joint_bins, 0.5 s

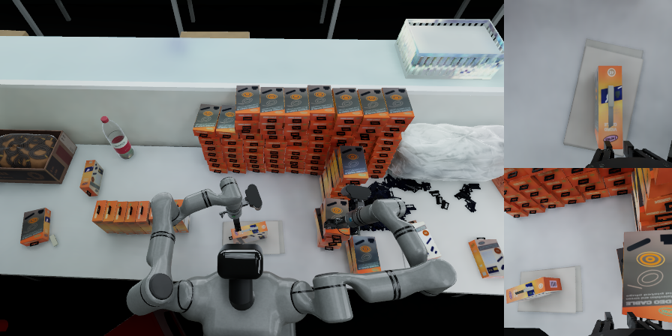R joints 9 42 -101 -97 -69 -70 191, 292 -325 252, 18 33 -93, -2 -94 -34, 25. L joints -77 -98 127 74 106 92 -177, 321 44 176, 0 0 -100, -97 -23 0, 21. Camera -129 -41 1372, 52 2 -85, 1 -100 -2

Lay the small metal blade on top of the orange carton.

128 128 128 128 128 128 128 99 134 136 126 140 126 131 127 85
